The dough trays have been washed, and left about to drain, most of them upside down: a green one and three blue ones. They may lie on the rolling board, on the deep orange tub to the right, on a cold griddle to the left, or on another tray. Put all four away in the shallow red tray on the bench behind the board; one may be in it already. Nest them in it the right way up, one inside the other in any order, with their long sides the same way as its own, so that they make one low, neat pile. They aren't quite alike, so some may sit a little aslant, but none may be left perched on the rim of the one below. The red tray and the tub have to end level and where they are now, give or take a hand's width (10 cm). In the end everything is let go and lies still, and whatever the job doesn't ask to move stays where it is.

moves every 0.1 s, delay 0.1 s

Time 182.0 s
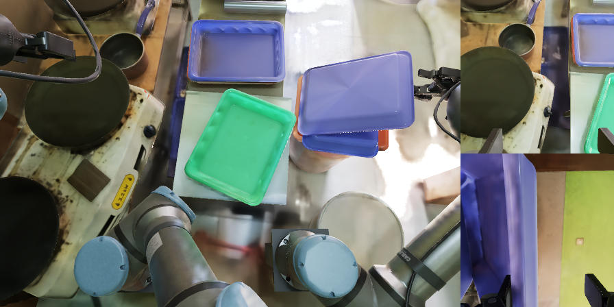C571 R633681371404495527505400500070 L414602333502590544600498500087

R497492500
R499497500
hold
hold
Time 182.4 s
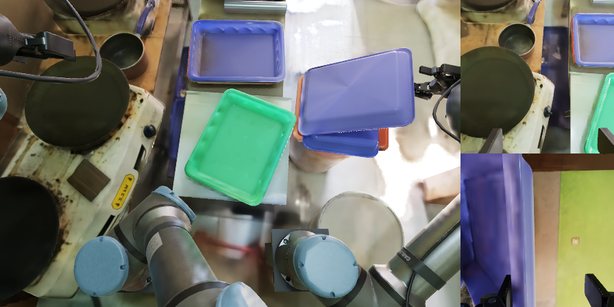C571 R632678371404493527507400500070 L414602333502590544600498500087

hold
R495497500500500500460
R490494501500500500460
R487490502500500500460
R487489503501500499460
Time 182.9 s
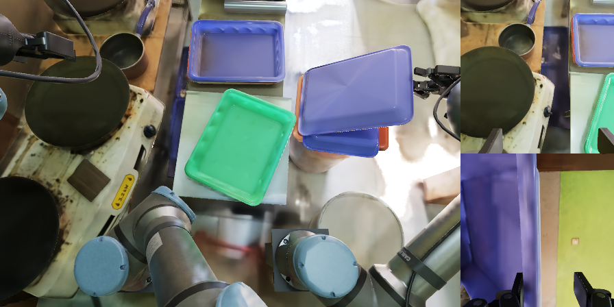C571 R629677371404493527507400500042 L414602333502590544600498500087

R487489502501500499466
R490492502501500500472
R495496501500500500485
R499499501500501500485
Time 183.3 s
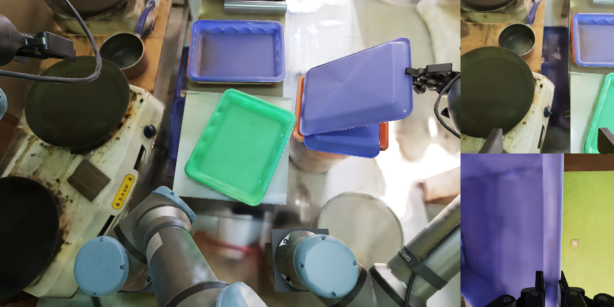C571 R625673372404493527507400499014 L414602333502590544600498500087

R500500500499501500485
hold
hold
hold
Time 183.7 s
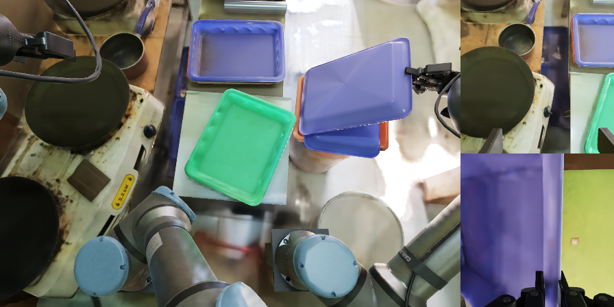C571 R625673372404493528507400500014 L414602333502590544600498500087

hold
R489484503
R464450509
R441421511
R443428507
